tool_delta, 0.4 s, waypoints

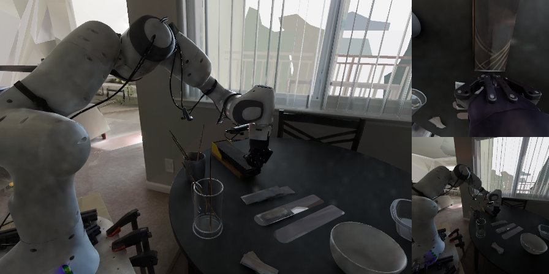R 212 509 841, 1 100 0, 89 -1 45, 12. Camera 562, 0 39 92, 100 -1 0

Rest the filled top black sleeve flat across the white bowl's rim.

R500500470501501500559
